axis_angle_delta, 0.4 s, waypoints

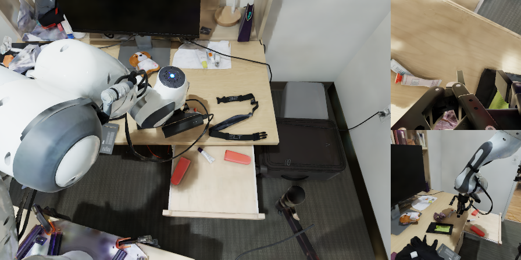R 564 -114 79, 12 15 -98, -63 77 4, 44. Camera 136 -326 928, 43 11 -89, 25 -97 0

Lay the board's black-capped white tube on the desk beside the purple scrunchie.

position: -6.6 -15.0 -0.6; rotation: 0.40 -0.70 0.59 15.4; gripper: 4.4
